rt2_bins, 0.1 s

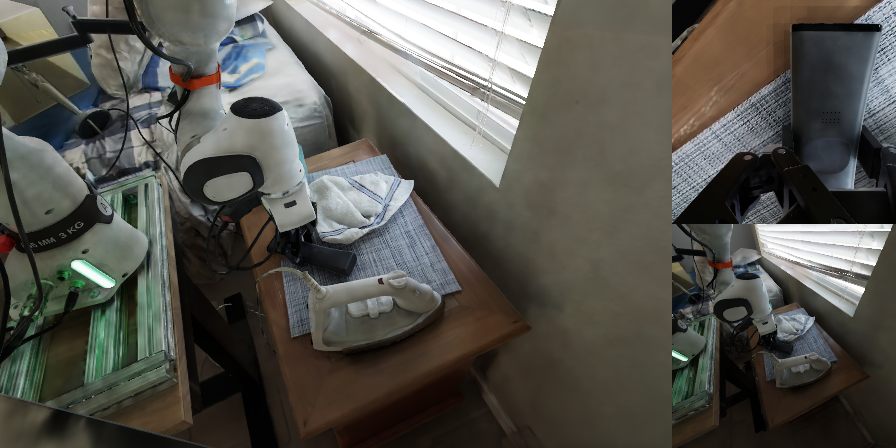R 329 -53 16, 0 0 -100, 72 70 0, 49. Camera 295 -503 582, 17 65 -75, 91 -38 -13

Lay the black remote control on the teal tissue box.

0 128 128 128 128 128 128 230
